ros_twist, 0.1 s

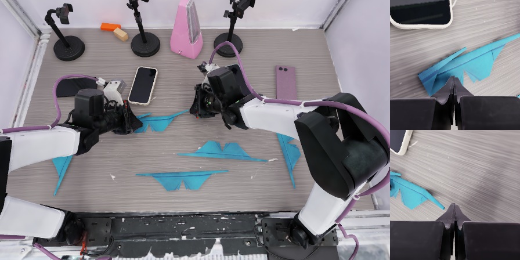R 367 -15 35, 49 55 -68, 34 -83 -43, 0. L 324 161 22, 58 -48 -66, -23 -87 44, 0. Camera 15 -13 709, 38 -1 -92, 0 -100 1

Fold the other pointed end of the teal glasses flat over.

right_twist: {linear: {x: 0.020, y: 0.054, z: -0.003}, angular: {x: -0.06, y: 0.05, z: -0.01}}
right_gripper: {position: 0.000}
left_twist: {linear: {x: 0.000, y: 0.000, z: 0.000}, angular: {x: 0.00, y: 0.00, z: 0.00}}
left_gripper: {position: 0.000}
